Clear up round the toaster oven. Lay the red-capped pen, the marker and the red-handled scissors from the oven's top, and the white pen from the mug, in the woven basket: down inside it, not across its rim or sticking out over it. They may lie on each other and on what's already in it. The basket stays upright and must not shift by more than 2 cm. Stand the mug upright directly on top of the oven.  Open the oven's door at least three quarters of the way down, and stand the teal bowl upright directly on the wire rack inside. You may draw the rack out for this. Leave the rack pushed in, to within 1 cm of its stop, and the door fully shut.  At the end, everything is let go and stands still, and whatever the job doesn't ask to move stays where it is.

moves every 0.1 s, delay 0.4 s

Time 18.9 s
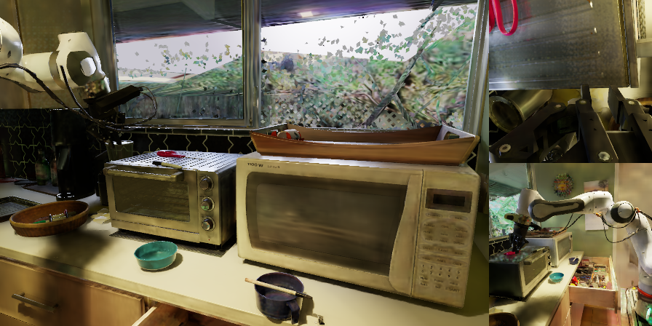C511 R396531506513592537448538423024e374487362

R533497515500496497500
R529500515500496498500
R526503515500496498500
R526504514500497498500
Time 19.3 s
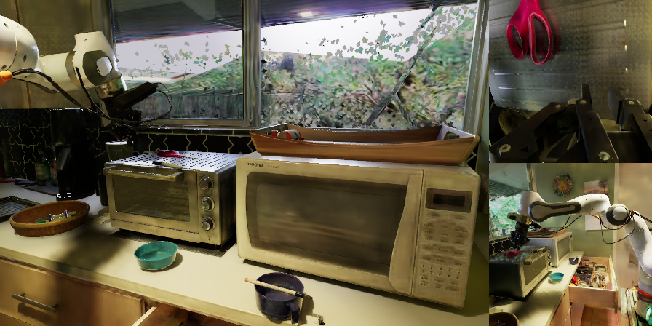C511 R411530508517591538455542421024e377490365

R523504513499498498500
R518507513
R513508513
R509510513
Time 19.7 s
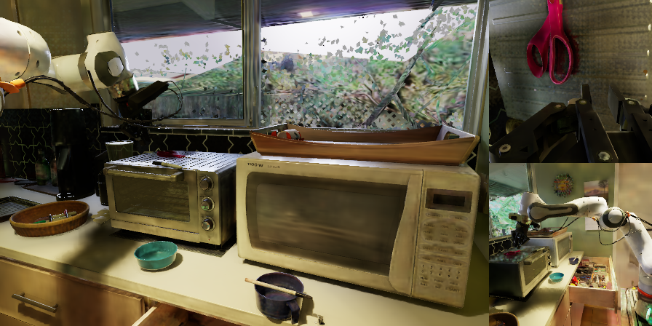C511 R418530510518590539458543420024e380493368

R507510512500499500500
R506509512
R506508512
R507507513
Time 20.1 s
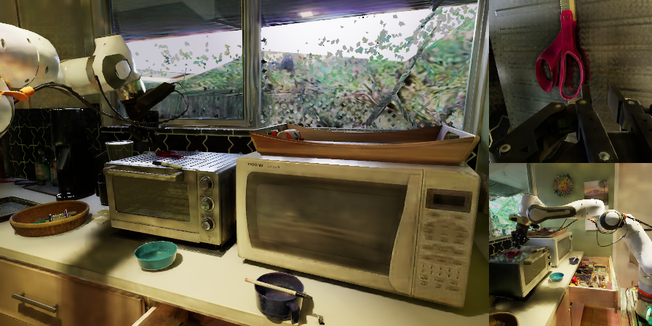C511 R422532511519590539459543420024e381496370

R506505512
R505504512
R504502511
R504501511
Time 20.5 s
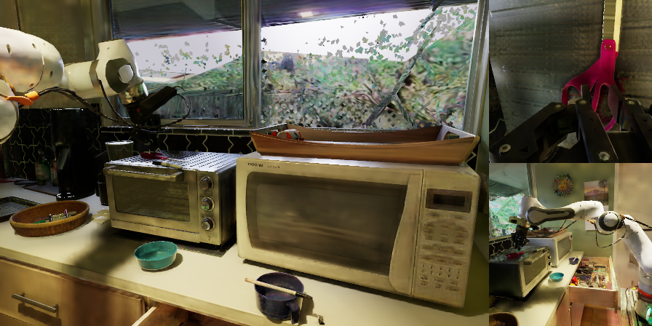C511 R423535512519591538460542419024e382497371

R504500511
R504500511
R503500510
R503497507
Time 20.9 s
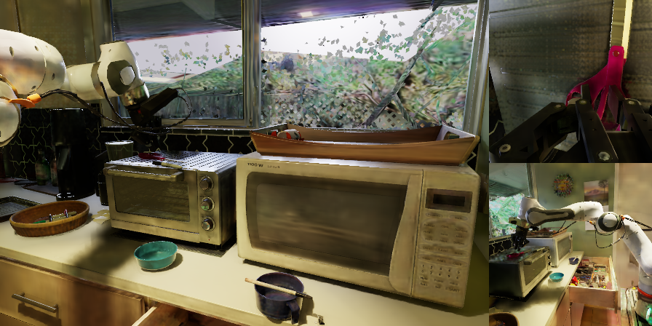C511 R423535512519591538460542419024e382498372

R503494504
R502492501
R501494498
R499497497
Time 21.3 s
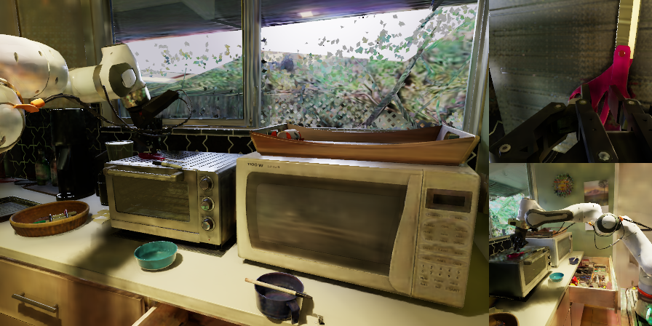C511 R424537514519590538460543419024e383500373

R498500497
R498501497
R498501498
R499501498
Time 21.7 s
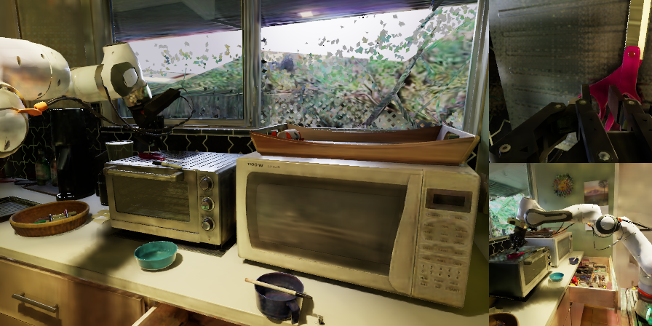C511 R425535515519590540460544420024e383501374

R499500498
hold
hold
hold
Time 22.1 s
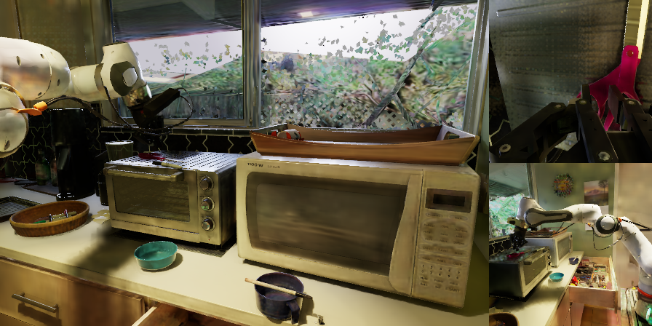C511 R424535515519590539460543419024e382501374

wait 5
R489500491498501500500
R481500486497503501500
R480499485497503501500
R479498483497504501500
R481498484497505501500
R483500485498505501500
R485500487498505501500
R488501489498504501500
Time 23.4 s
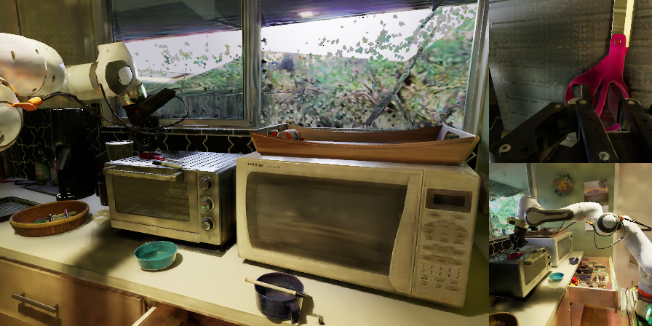C511 R419535512518591537460541418024e381498372

R490501490499504501500
R491500492499504501500
R491500493499504502500
R491500493499503502500
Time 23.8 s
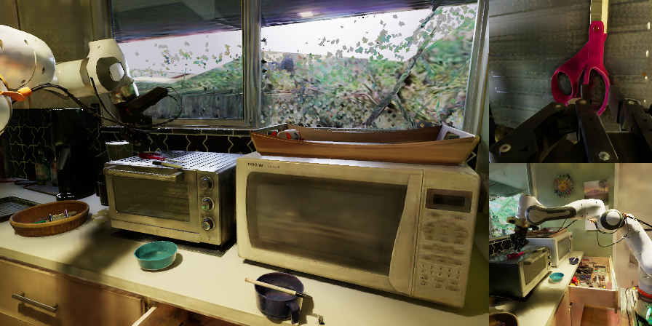C511 R414535509519592534457539418024e379495370

R492500495500503501500
R494500496
R496500498
R497500499
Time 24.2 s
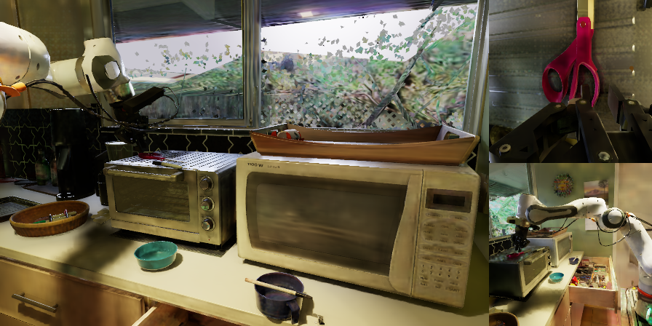C511 R412535507519593532456537419024e378493368

hold
hold
hold
hold
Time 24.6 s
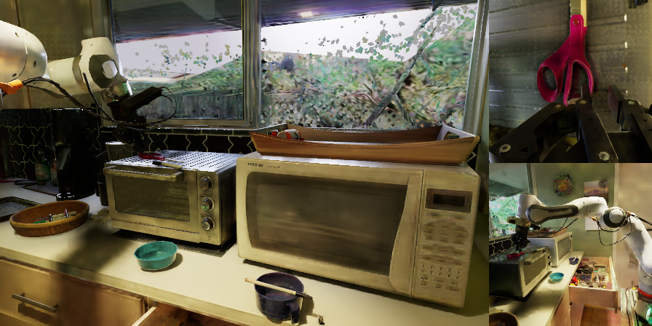C511 R411535506519593532455537419024e378492368

R500499502
R500499502
hold
hold
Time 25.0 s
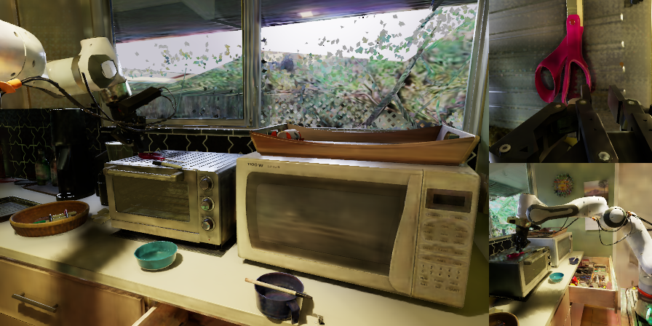C511 R411535506519593531453537419024e378492367

hold
hold
hold
hold
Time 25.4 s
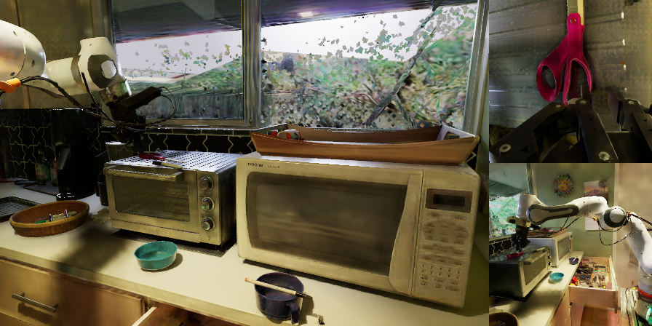C511 R411535506519593532453537420024e377492367

R501510506500502500500
R502519511500504501500
R503525514500504501500
R505528516
R505523514
R506517512
